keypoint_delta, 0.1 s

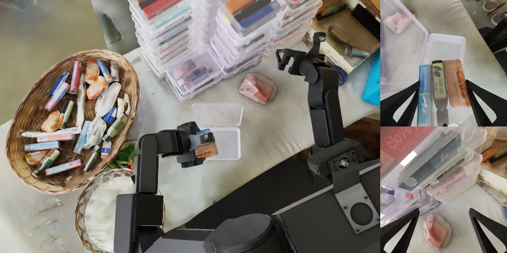R 322 1110 528, -32 63 71, 92 40 6, 99. L 31 1177 249, 56 81 15, 17 7 -98, 85. Camera 1243, 0 97 26, 100 0 0

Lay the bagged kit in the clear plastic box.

L534493520487501494517499473
